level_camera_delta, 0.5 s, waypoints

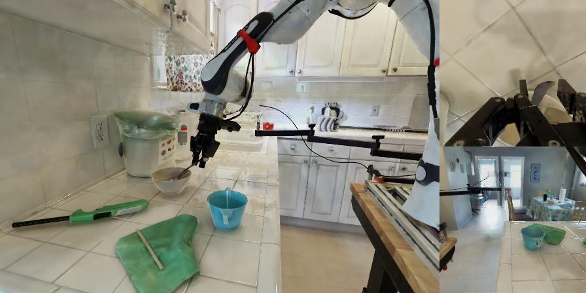R -71 236 721, -24 94 -24, 66 -3 -75, 41. Camera 311, 0 23 97, 100 -1 0

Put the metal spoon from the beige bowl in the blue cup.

R494496503502500501460
